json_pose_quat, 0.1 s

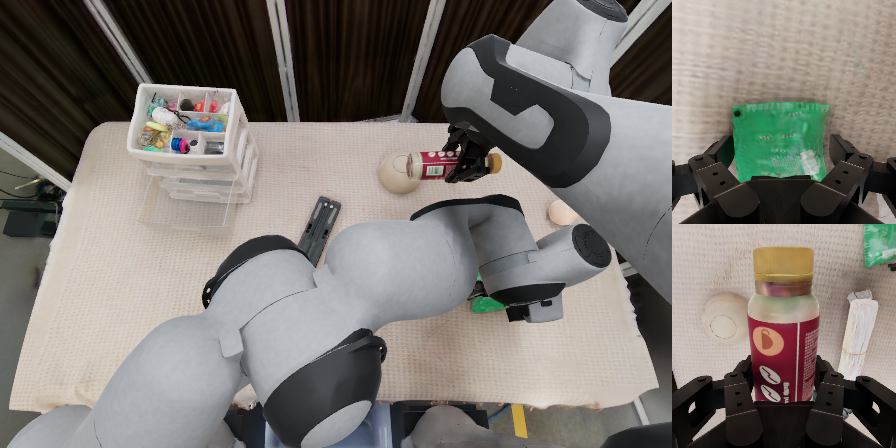R 502 -256 250, -1 21 -98, -100 -3 0, 48. L 298 -378 16, -2 9 -100, -10 99 9, 85. Camera 144 -36 845, 37 0 -93, -2 -100 -1
{"right": {"position": [0.502, -0.256, 0.250], "rotation": [0.073, -0.715, 0.691, 0.078], "gripper": 0.048}, "left": {"position": [0.298, -0.378, 0.016], "rotation": [0.008, 0.051, -0.998, -0.047], "gripper": 0.085}}

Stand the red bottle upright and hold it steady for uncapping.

{"right": {"gripper": 0.008}, "left": {"position": [0.303, -0.379, 0.023], "rotation": [0.011, 0.063, -0.995, -0.075]}}
